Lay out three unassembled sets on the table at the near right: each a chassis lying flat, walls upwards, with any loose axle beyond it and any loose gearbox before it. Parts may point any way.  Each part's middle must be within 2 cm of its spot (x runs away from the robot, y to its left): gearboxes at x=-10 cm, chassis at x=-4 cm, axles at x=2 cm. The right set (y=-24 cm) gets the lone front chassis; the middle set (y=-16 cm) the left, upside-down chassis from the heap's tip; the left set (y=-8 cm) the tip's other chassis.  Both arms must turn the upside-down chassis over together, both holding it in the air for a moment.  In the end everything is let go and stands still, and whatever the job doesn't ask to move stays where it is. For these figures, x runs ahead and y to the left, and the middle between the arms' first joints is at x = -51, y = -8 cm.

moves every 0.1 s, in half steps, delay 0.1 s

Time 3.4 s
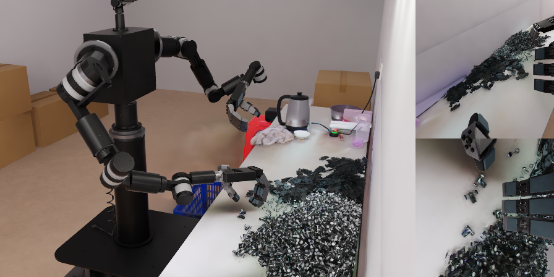C520 R536710650503599487408507539044e419656594 L560665791588536468466498406114e510650845

R500504500e491506510
R499506498
R499506498
R499506498
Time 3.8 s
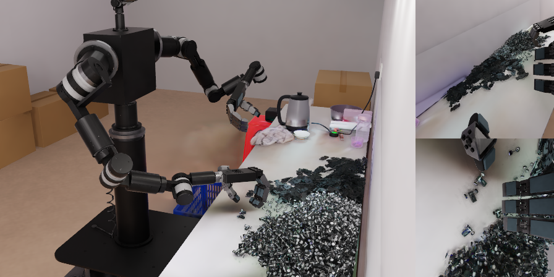C520 R536710650503599487408508539044e418657595 L560665791588536468466498406114e510650845

R500506500
R500504500
R500504500
R499504498
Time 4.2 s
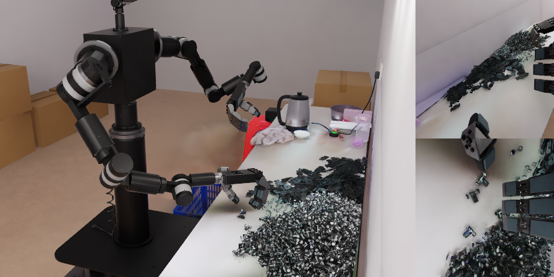C520 R536712650503599487408507539044e418657595 L560665791588536468466498406114e510650845

R499504498
R500506500
R500506500e495504508
R500504500e493506509
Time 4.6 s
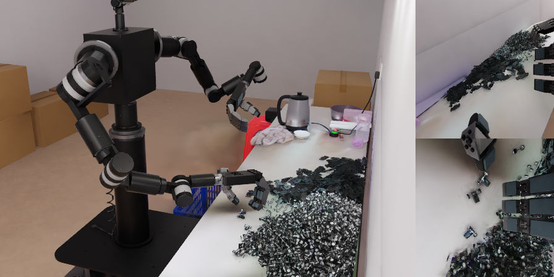C520 R536712650503599487408507539044e419657595 L560665791588536468466498406114e510650845

R499506498
R499506498
R499504498
R500504500
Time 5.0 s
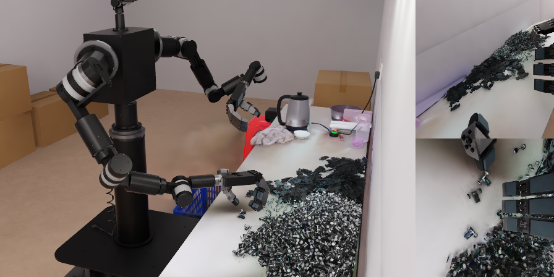C520 R536713649503599487408507539044e418657596 L560665791588536468466498406114e510650845

R500504500
R499506498
R500506500
R500504500
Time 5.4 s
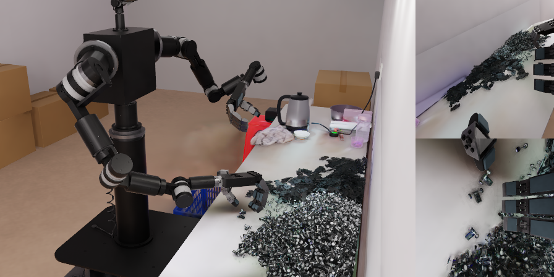C520 R536715649503599487408507539044e418657596 L560665791588536468466498406114e510650845

R500504500
R499504498
R499504498
R500504500
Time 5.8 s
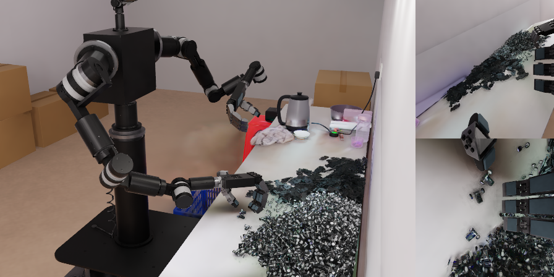C520 R536715649503599487408507539044e418657596 L560665791588536468466498406114e510650845

R502504499e495504508
R500506500e495504508
R499506498
R500506500
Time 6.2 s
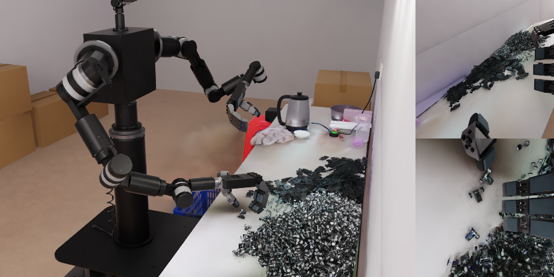C520 R536716649503599488408508539044e418658597 L560665791588536468466498406114e510650845

R500506500
R500504500
R500504500
R500504500
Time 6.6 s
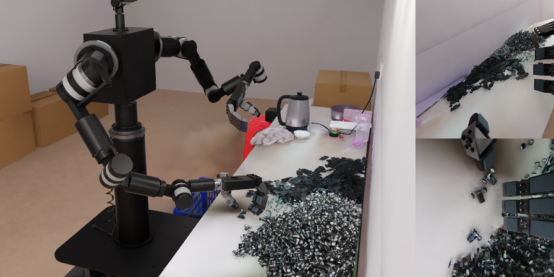C520 R536717648503599487408507539044e418658597 L560665791588536468466498406114e510650845

R500504500
R500504500
R500506500
R500506500
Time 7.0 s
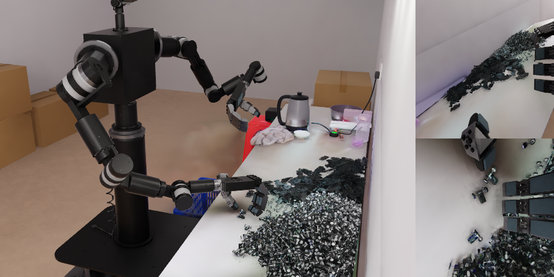C520 R535718648503599487408507539044e418658597 L560665791588536468466498406114e510650845

R502504499
R500504500
R500504500e495504508
R500506500
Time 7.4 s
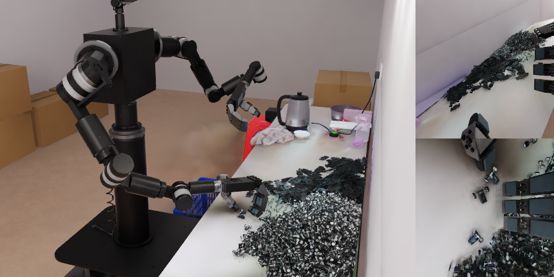C520 R536719648503599488408508539044e418658598 L560665791588536468466498406114e510650845

R500506500
R500506500
R501504502
R500504500
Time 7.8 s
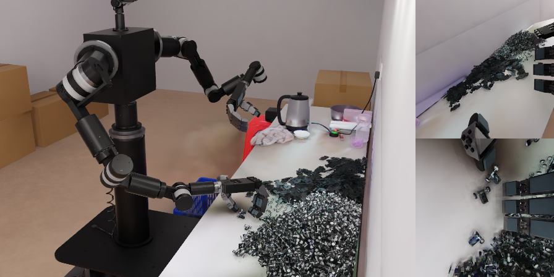C520 R536720648503599487408507539044e418658599 L560665791588536468466498406114e510650845

R500504500
R500506500
R501504502
R501504502
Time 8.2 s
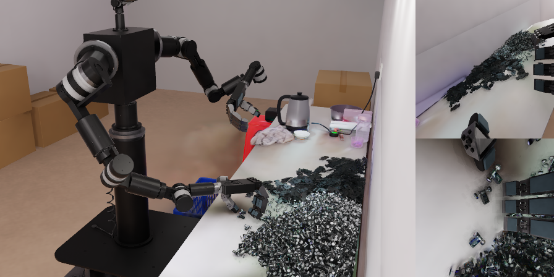C520 R536721648503599487408508539044e418658599 L560665791588536468466498406114e510650845

R500506500
R500506500
R500506500
R500500500
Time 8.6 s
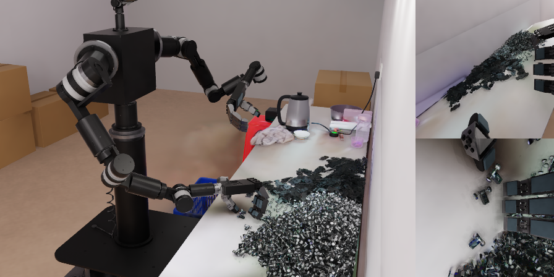C520 R536721648503599488408508539044e419658600 L560665791588536468466498406114e510650845

R500500500
hold
hold
hold
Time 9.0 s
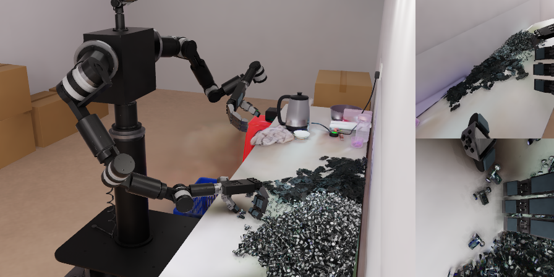C520 R536721649503599488408508539044e419658600 L560665791588536468466498406114e510650845

hold
R500504500
R501506502
hold
hold
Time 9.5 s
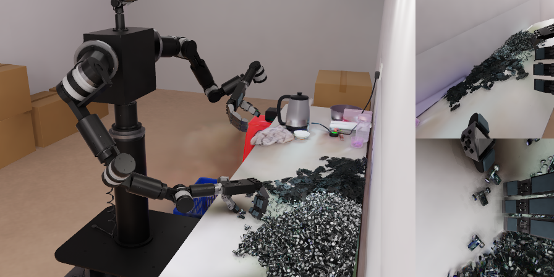C520 R536722649504599489408508539044e419658600 L560665791588536468466498406114e510650845

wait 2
R498496501
R499492503
R503498501502500506484
R507506497503500509484
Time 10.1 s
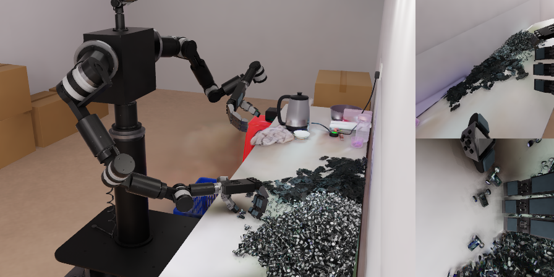C520 R536722649502599488408507539035e419658600 L560665791588536468466498406114e510650845

R505508496503500509489
R502508499503500509485
R500504500502500506500
hold
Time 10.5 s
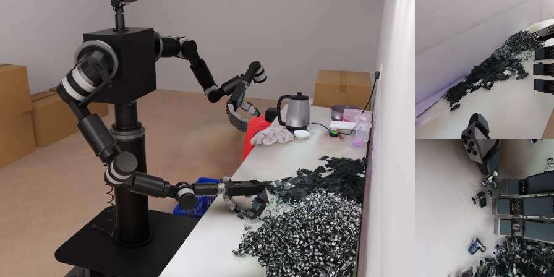C520 R537723649496599490408500539014e421657599 L560665791588536468466498406114e510650845

R500476500
R502452499
R499468498
R499492498
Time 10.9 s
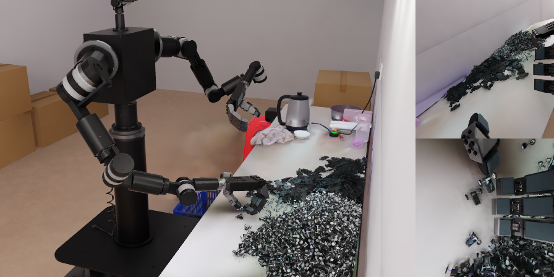C520 R537717649496599490408500539014e420657598 L560665791588536468466498406114e510650845

hold
hold
hold
hold
R498496501498500494515
